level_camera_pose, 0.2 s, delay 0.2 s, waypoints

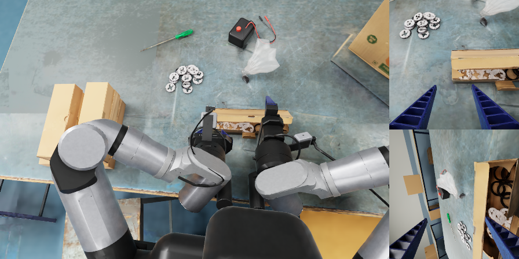R 142 727 295, 12 47 88, -6 88 -46, 103. L -20 774 257, 5 70 71, 100 1 -8, 61. Camera 870, -9 94 32, 100 10 0
R536682324512547588494588454103 L495693314505570571600501492061

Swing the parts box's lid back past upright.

R536682324511547587494588453103 L496699322505570571600501492048
